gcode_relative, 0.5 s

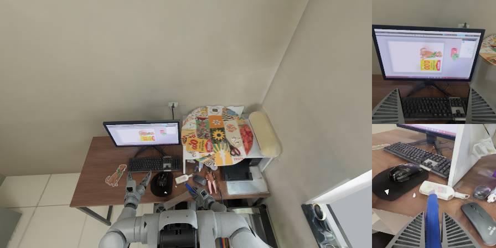R 328 -83 72, 63 47 -62, 60 -80 1, 30. L 364 247 328, 93 -3 -37, -2 -100 3, 119. Camera -126 -26 1398, 63 -3 -77, -5 -100 -1

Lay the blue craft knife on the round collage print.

T1 G91 G1 X21.6 Y-22.9 Z102.4 A0.0 B0.0 C0.0 S8.5
T2 G91 G1 X0.0 Y0.0 Z0.0 A0.0 B0.0 C0.0 S119.1
